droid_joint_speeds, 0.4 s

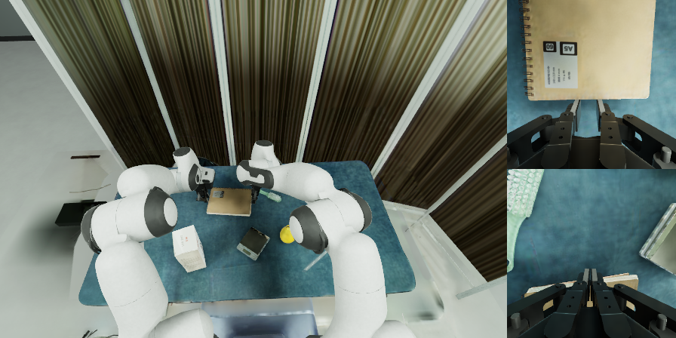R joints 13 44 11 -87 5 121 68, 607 40 80, -22 13 -97, -97 5 23, 1. L joints 24 34 -20 -109 5 140 51, 622 278 72, -2 -14 -99, -100 5 1, 20. Camera -45 15 1099, 64 2 -77, 2 -100 -1

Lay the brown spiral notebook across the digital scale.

[-0.07, -0.23, 0.01, -0.38, 0.00, 0.11, -0.26, 0.99, -0.02, -0.27, -0.06, -0.46, -0.15, 0.25, -0.21, 0.76]
